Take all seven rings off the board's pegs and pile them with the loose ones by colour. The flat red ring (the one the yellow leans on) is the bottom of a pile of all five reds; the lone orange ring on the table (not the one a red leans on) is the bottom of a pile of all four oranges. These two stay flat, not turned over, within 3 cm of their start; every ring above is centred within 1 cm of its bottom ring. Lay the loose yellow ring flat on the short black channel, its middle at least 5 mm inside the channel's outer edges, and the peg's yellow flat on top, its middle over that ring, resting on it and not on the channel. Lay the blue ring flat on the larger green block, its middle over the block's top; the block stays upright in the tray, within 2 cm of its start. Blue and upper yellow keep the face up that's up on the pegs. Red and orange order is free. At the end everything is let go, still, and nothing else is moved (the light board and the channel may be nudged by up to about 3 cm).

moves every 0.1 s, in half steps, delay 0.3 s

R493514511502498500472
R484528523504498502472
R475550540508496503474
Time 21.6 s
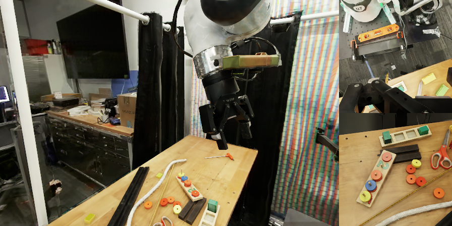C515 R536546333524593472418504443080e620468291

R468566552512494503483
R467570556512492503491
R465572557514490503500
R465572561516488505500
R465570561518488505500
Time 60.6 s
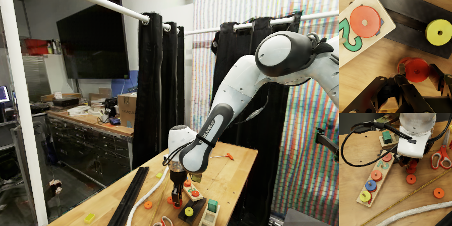C515 R503646401499600498474498403035e577499365

R495512510
R500508506
hold
hold
R504496498
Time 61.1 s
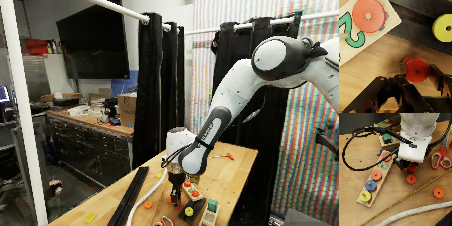C515 R502648403500600500474500403035e576501365

R504496496
R504496496
R502496496
R502494498
R502494498
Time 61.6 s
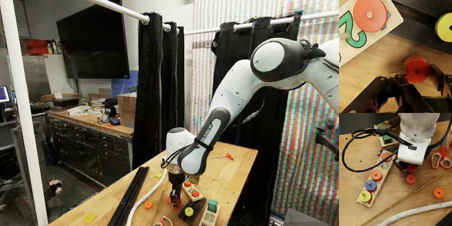C515 R502649403500600500474500403035e575502366

R500494498
R500494498
R500494498
R500494498
R500496498
R502498496
R502500496
R502500496
R502500496
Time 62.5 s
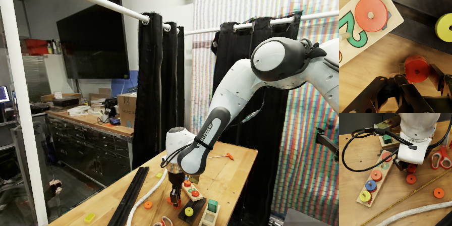C515 R502648403501600500474500403035e575502366

R502500496
R502500496500500500517
R502500498500500500517
R500500498500500502517
R500500500500500502512
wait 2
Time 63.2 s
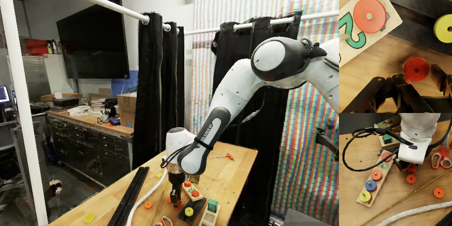C515 R502648403501600500474500403044e575502365

hold
hold
hold
hold
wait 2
R498484500
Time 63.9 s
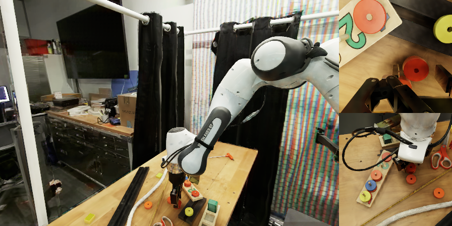C515 R503648403501600500474500403052e576501365

R498470500
R493446508500508500500
R489428513500516498500
R486440519498522496500
R482458521498524496500
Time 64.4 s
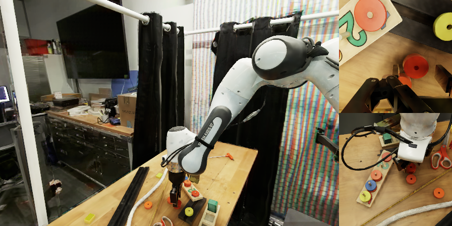C515 R502646403499600500473500404052e576501365

R480480521498522496500
R480496519498518496500
R481502517498516496500
R479508516498512496500
R476510518496510496500
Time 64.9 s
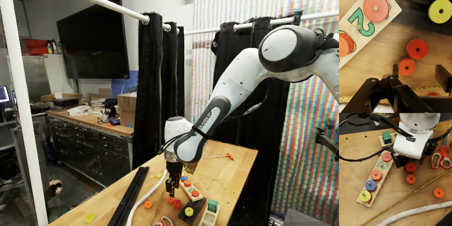C515 R499637407498600501462500407052e578496362

R476514520496510496500
R478516518496508496500
R483518515498506496500
R487518511498504494500
R491518509498504494500
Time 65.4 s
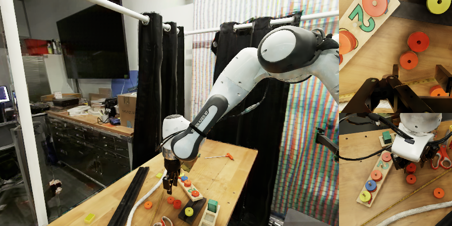C515 R497635409498600501456500410052e577497362

R491516509498504494500
R491514509
R491514507
R494510506
R496506504
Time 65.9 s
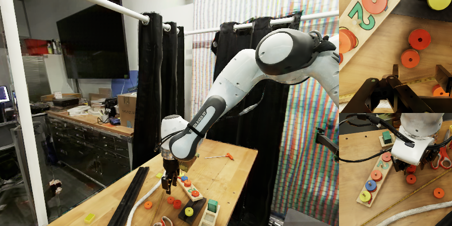C515 R496636410500600501454500411052e575498363

hold
hold
R502498498
R502498498
R504498496
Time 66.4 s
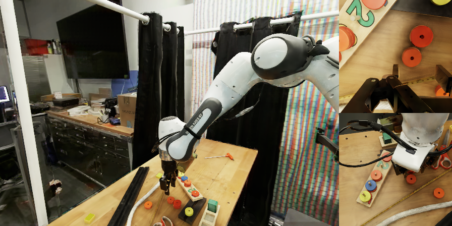C515 R495638411501600500454500411052e574500363

R504498496
R504498496
R504498496
R504498496
R504498496
R502498496
R502496498
R502496498
R502496500
R502496500
R502496500
R502496500
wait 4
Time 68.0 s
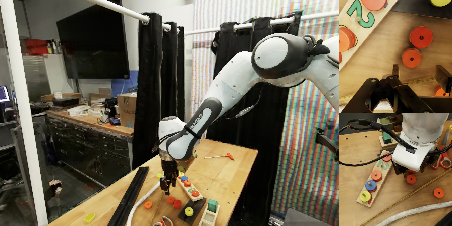C515 R495638410501600500454501411052e574500363

hold
R498516500
R498532500
R496548500
R492556501
R488558501
R486548503
R483542507
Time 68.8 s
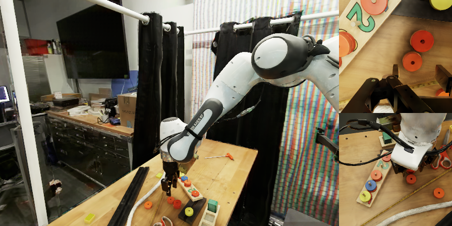C515 R496640410501600500453500411052e574500364

R483536511
R481536513
R481536513
R481532513
R481534513
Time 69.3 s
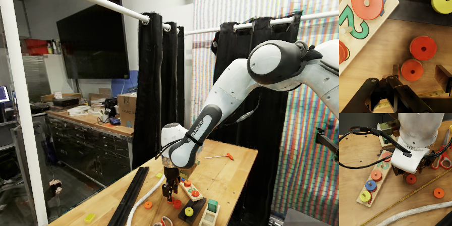C515 R497646409501600498453499412052e572504365

R483534513
R483530513
R483526513
R483522515
R483520515
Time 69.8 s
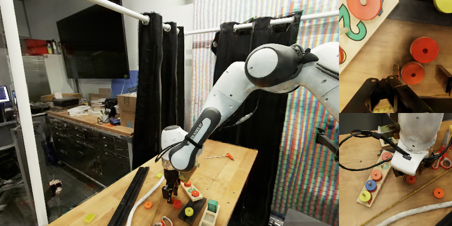C515 R497649408501600498453499412052e571506366

R485518511
R489514507
R494508504
hold
hold
